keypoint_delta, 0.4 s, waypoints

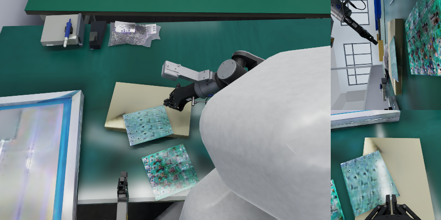R 6 759 466, -68 73 10, 13 -1 99, 2. L -118 777 230, -3 7 100, -3 100 -7, 0. Camera 852, 0 87 50, 100 0 0

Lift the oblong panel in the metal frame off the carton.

R499500500501500499501500499 L453500555573558478581508492
